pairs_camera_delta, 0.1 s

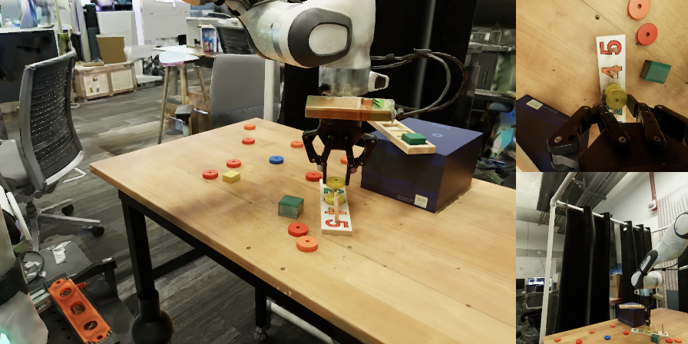R 152 12 811, 1 92 39, -98 -7 19, 36. Camera 397, 0 -92 -40

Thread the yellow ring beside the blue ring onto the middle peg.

position x=+0 y=+0 z=+1 rotation rx=-0.2 ry=-0.2 rz=+0.2 grip=-36
